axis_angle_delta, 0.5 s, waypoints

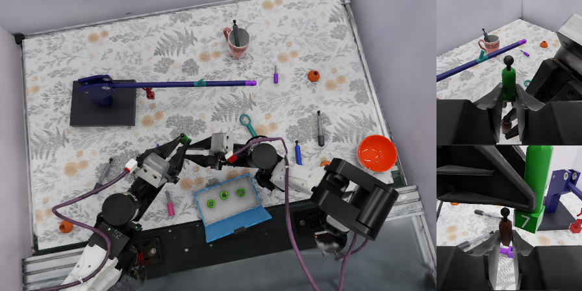R 245 79 180, 24 95 18, 97 -25 4, 14. L 258 68 248, 71 -70 5, -70 -71 -1, 15. Camera 116 9 883, 18 -3 -98, -18 -98 0

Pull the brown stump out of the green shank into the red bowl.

right position: -0.1 -0.2 -0.1; rotation: -0.29 0.71 -0.64 0.9; gripper: 0.0
left position: 0.1 0.1 -0.2; rotation: -0.16 0.62 0.76 0.4; gripper: 0.0
